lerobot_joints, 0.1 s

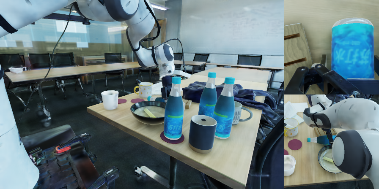R joints 10 60 8 -67 -28 106 -76, 679 92 24, -18 -41 -89, -95 -16 26, 81. Camera 91 -380 325, 60 74 -30, 78 -62 0
{"j1.pos": 9.9, "j2.pos": 59.9, "j3.pos": 7.7, "j4.pos": -67.0, "j5.pos": -28.3, "j6.pos": 106.2, "j7.pos": -76.0, "grip.pos": 90}

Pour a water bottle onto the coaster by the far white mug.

{"j1.pos": 9.8, "j2.pos": 59.1, "j3.pos": 7.7, "j4.pos": -67.8, "j5.pos": -28.3, "j6.pos": 106.2, "j7.pos": -75.9, "grip.pos": 89}
